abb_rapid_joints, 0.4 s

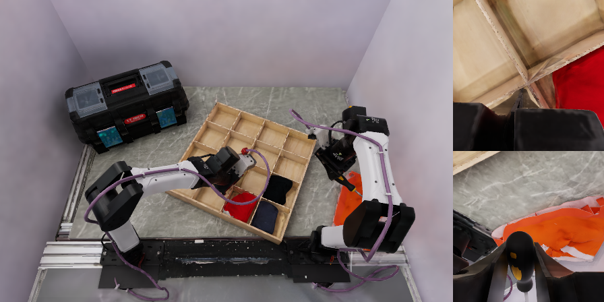R joints -10 78 75 -81 -8 -51, 213 -346 172, 11 12 -99, 66 -75 -1, 27. L joints -54 97 59 -19 2 1, 222 -13 52, 29 -46 -84, -83 -56 2, 0. Camera -178 11 956, 52 -2 -86, -1 -100 1
T_ROB_R: MoveAbsJ [-9.6,78.4,74.7,-81.2,-7.8,-50.6], vmax, fine, tool0;
T_ROB_R: g_MoveTo 27.3;
T_ROB_L: MoveAbsJ [-54.4,97.3,59.5,-19.3,1.6,0.7], vmax, fine, tool0;
T_ROB_L: g_MoveTo 0.0;

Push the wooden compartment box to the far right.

T_ROB_R: g_MoveTo 0.0;
T_ROB_L: MoveAbsJ [-51.1,111.8,76.2,-24.0,0.0,0.5], vmax, fine, tool0;
